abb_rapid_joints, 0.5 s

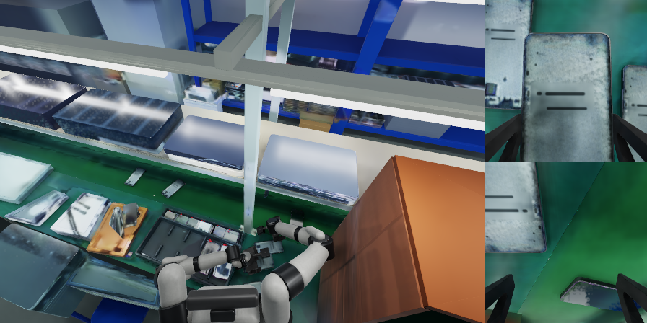R joints -63 46 -90 -93 -10 42 -54, 414 -273 60, 3 -29 -96, 99 10 0, 89. L joints -23 22 -74 -123 19 68 -5, 249 -138 79, 7 -51 -86, -99 -14 0, 76. Camera -104 -43 1264, 67 -3 -74, -4 -100 0
T_ROB_R: MoveAbsJ [-63.0,46.1,-90.2,-92.6,-10.1,41.9,-53.6], vmax, fine, tool0;
T_ROB_R: g_MoveTo 88.6;
T_ROB_L: MoveAbsJ [-22.8,22.2,-73.5,-122.5,18.9,67.8,-4.5], vmax, fine, tool0;
T_ROB_L: g_MoveTo 76.2;

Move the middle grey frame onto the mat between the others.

T_ROB_R: g_MoveTo 90.0;
T_ROB_L: MoveAbsJ [-20.9,16.3,-77.6,-110.7,13.6,60.3,-5.7], vmax, fine, tool0;
T_ROB_L: g_MoveTo 62.8;
